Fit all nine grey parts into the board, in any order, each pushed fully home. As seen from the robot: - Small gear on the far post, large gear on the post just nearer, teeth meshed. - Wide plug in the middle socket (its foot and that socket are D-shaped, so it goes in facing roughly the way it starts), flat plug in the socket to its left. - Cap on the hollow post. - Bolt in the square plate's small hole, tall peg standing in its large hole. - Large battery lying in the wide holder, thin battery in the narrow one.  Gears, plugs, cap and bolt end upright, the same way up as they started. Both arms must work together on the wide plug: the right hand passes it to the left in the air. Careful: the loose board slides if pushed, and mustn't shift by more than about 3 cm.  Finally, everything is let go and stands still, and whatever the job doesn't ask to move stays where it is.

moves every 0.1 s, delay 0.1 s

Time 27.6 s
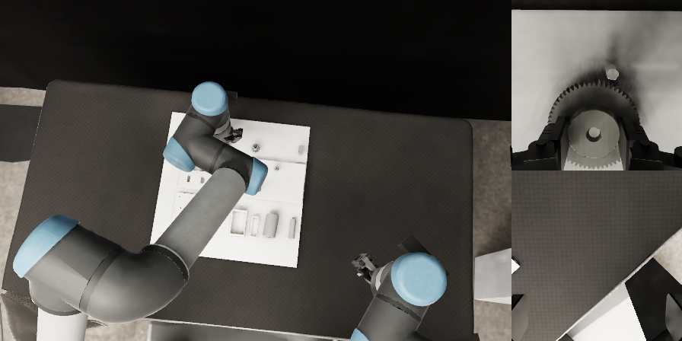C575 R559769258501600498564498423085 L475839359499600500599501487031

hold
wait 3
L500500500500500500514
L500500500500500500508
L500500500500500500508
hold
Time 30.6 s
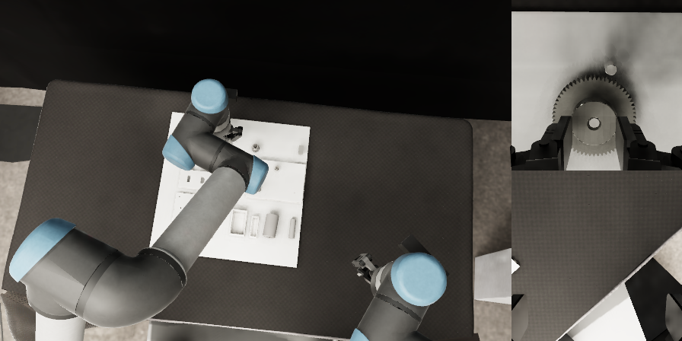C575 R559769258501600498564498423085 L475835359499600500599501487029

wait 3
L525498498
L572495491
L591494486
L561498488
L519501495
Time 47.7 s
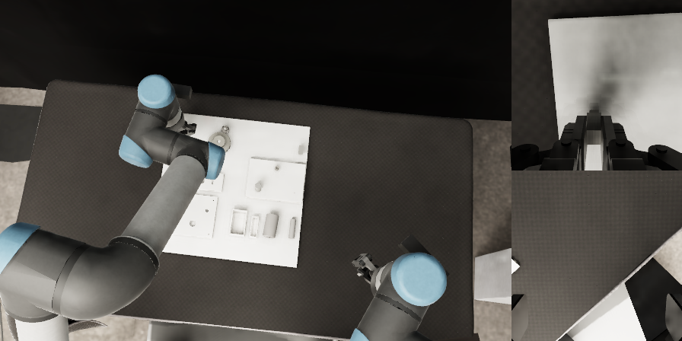C575 R559769258501600498564498423085 L446839364500600500598500481009

L500494500
L500484500
L500479500
L501483502
L501491502
L501495503
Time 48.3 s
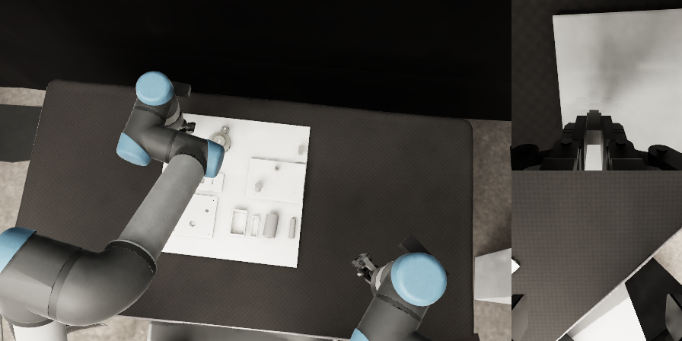C575 R559769258501600498564498423085 L446835363500600499598500481009

L501495502
L501495502
L501495502
L501497502
L501498501
L500498501
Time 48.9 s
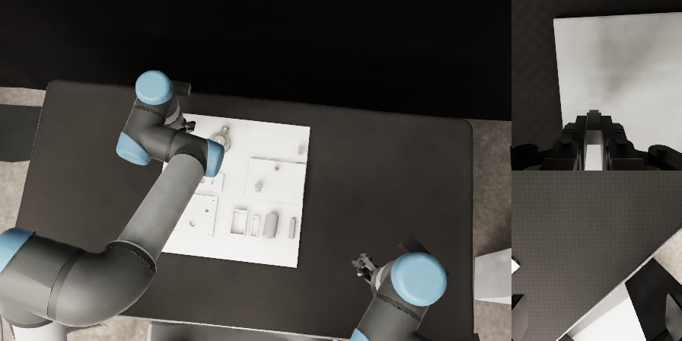C575 R559769258501600498564498423085 L446834364500600500598500481009

hold
hold
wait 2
L504500492
L513501471500498500491
L521502445500497500491
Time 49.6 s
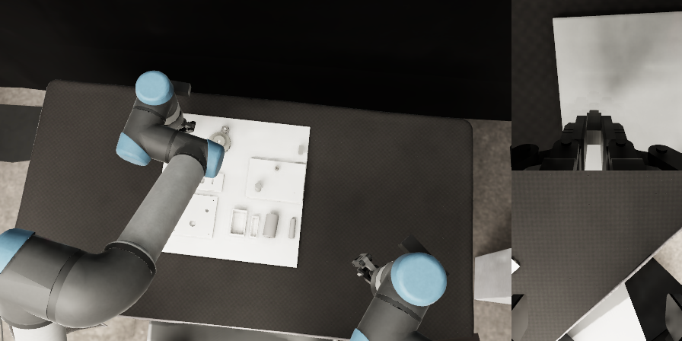C575 R559769258501600498564498423085 L446833364500600500598500481009

L524503428500496500491
L519504429501496500491
L512504448501497500491
L505502474
L502501492
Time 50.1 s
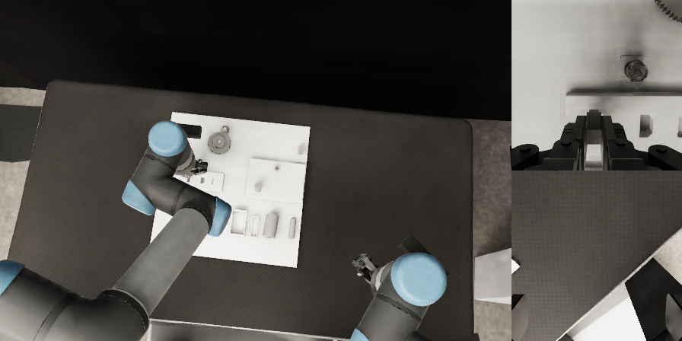C575 R559769258501600498564498423085 L454835337500600501599500487009

hold
L501502499
L501502499
L500502499
L500502499
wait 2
L500502499
L500503499
L500503499
L500503499
L500502499
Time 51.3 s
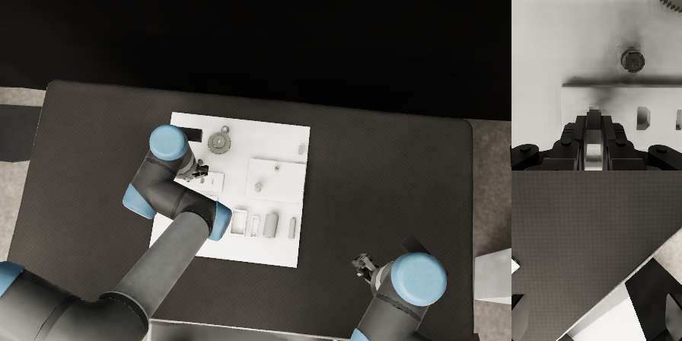C575 R559769258501600498564498423085 L455835335500600501599500487009

L500503499
L500503500
L500503500
hold
hold
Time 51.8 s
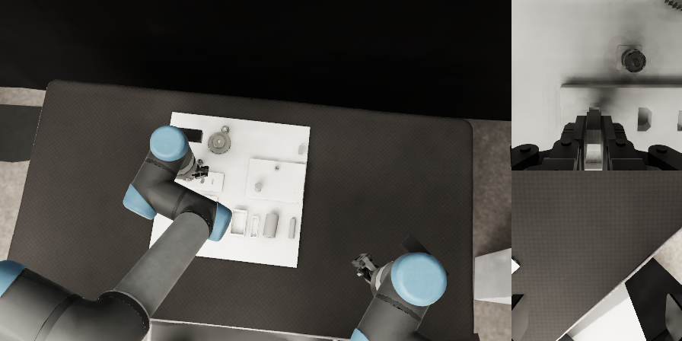C575 R559769258501600498564498423085 L455836335500600501599500487009

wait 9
L500501500
hold
hold
L500501500
hold
L500502500
hold
hold
L500502500
hold
hold
hold
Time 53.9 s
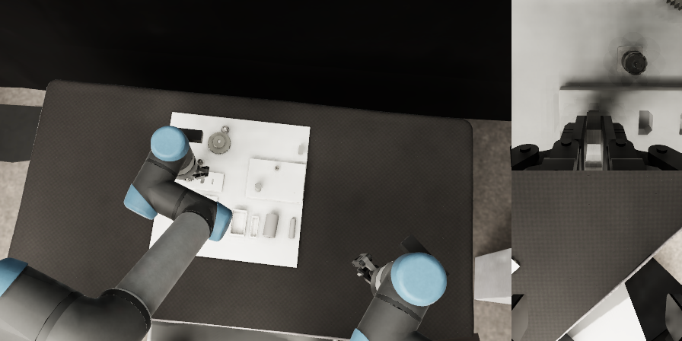C575 R559769258501600498564498423085 L455837335500600501599500487009

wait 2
L500501499
L500502500
L500503500
L500503500
L500502500
L500502500
